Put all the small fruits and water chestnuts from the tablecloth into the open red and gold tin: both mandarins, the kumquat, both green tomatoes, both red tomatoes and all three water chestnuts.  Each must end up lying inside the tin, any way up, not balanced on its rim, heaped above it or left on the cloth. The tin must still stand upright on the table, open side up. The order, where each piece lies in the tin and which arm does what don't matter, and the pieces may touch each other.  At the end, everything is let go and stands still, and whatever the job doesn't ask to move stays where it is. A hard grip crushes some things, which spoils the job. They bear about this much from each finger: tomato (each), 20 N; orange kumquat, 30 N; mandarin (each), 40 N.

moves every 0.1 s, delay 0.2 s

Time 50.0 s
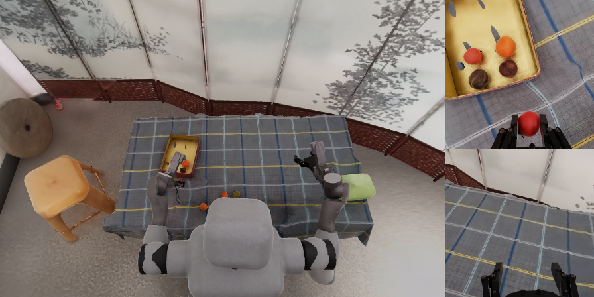C560 R589784401482557580597496524070e586777275 L438827391517590539593499462029e427780285

L494498537498494499500
L492498536498494500500
L492498536498494500500
L492498537498494500500
L492498536498494500500
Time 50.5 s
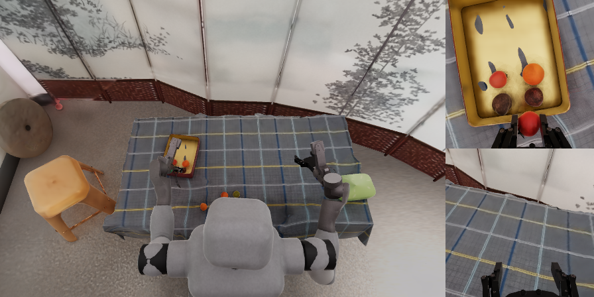C560 R589784401482557580597496524070e586777275 L433828408511592537596500472029e434777305

L492498536498494500500
L492498536498494500500
L493503535499495500500
L494507534499496499500
L498516523499498498500
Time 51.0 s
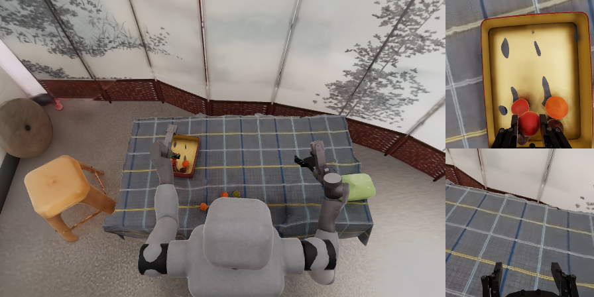C560 R589784401482557580597496524070e586777275 L427829427505594534599501483029e439767324

L501520513
L502521506
L502512503
L503509501
L502510501
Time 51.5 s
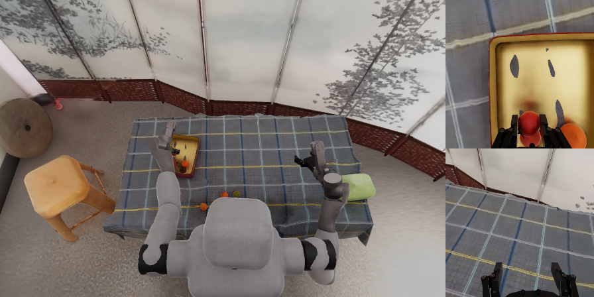C560 R589784401482557580597496524070e586777275 L427836433505594534599500484029e441759333

L502512500
L502509500
L502507500
L501507500
L501507501
